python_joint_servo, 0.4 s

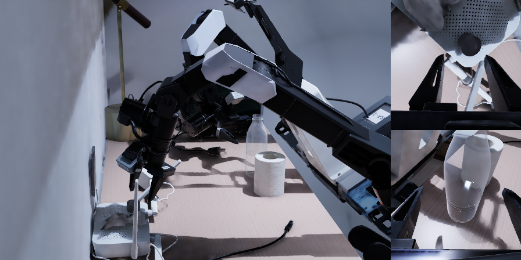R joints 18 105 -36 11 68 -111, 153 -109 101, -39 90 -19, 92 40 0, 95. L joints -25 116 -110 36 15 -61, 483 171 89, 30 -6 -95, 67 -70 25, 47. Camera 596 1406 632, -18 -93 -31, -98 19 0
right.servo_j([0.315, 1.839, -0.627, 0.193, 1.185, -1.937])
right.gripper.move(0.095)
left.servo_j([-0.430, 2.025, -1.916, 0.627, 0.253, -1.071])
left.gripper.move(0.047)

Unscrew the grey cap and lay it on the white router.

right.servo_j([0.214, 1.811, -0.702, 0.448, 1.209, -2.094])
left.servo_j([-0.456, 1.933, -1.904, 0.685, 0.270, -1.089])
left.gripper.move(0.048)
